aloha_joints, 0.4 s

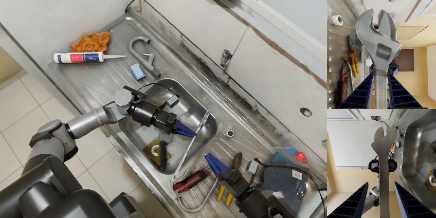R joints -32 -18 2 -74 -108 81 -86, 393 17 162, 9 100 0, 1 0 -100, 54. L joints -11 40 -7 -92 129 55 92, 410 107 155, 44 -90 -2, 0 -2 100, 30. Camera 197 30 925, 24 27 -93, 75 -67 0
[-0.191, 0.698, -0.124, -1.609, 2.260, 0.961, 1.612, 0.29, -0.561, -0.322, 0.038, -1.298, -1.893, 1.415, -1.506, 0.52]

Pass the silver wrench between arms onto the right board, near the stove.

[-0.212, 0.684, -0.140, -1.616, 2.250, 0.938, 1.599, 0.00, -0.559, -0.331, 0.071, -1.305, -1.909, 1.395, -1.503, 0.52]
